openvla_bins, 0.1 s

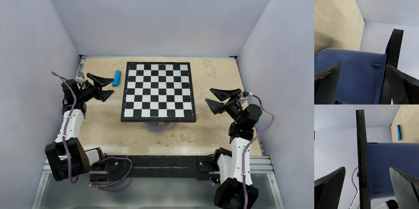R 249 -43 801, -51 -74 43, -2 52 86, 77. L -232 -93 871, 58 -55 60, 18 -63 -76, 76. Camera 958, 1 -48 -88

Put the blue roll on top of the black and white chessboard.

128 128 128 129 128 128 230 123 124 146 126 105 141 189
